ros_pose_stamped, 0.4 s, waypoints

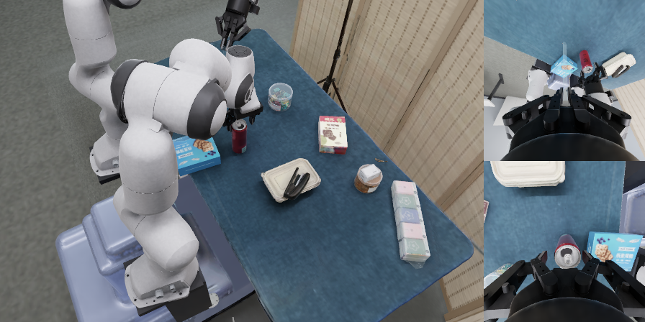R 385 97 140, 1 1 -100, -100 2 -1, 76. L 420 283 343, -55 -41 -73, 60 -80 0, 11. Camera 28 -675 1141, 24 52 -82, 90 -43 0
right_pose: {position: {x: 0.3855, y: 0.0973, z: 0.1397}, orientation: {x: -0.699, y: 0.715, z: 0.000, w: 0.007}}
right_gripper: {position: 0.0760}
left_pose: {position: {x: 0.4203, y: 0.2829, z: 0.3433}, orientation: {x: 0.881, y: 0.297, z: -0.351, w: 0.117}}
left_gripper: {position: 0.0113}

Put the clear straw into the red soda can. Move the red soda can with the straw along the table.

right_pose: {position: {x: 0.3130, y: 0.0898, z: 0.2351}, orientation: {x: -0.732, y: 0.681, z: 0.002, w: 0.000}}
left_pose: {position: {x: 0.4229, y: 0.1857, z: 0.3534}, orientation: {x: 0.774, y: 0.449, z: -0.387, w: 0.223}}
